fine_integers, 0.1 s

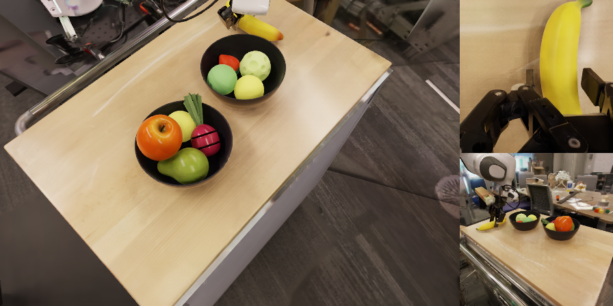R 506 152 28, -28 24 -93, 17 97 20, 53. Camera 891 -336 557, -30 34 -89, 75 66 0
50591,15178,2797,-1992,-28168,-3208,5294

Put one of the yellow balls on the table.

51022,14758,4998,-1853,-28265,-3340,8680
